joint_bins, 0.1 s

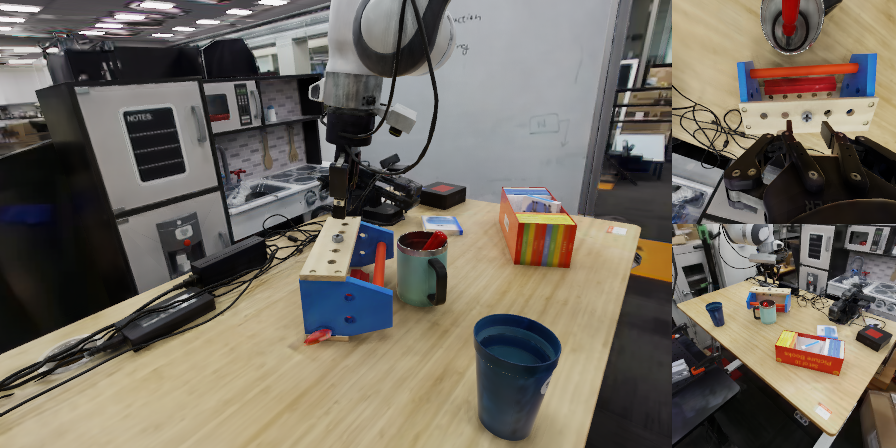R joints -4 41 12 -98 -10 147 -15, 696 101 180, 12 7 -99, -45 89 1, 46. Camera 310 562 386, 61 -70 -36, -77 -64 -6

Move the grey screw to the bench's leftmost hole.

128 130 128 130 128 128 128 132
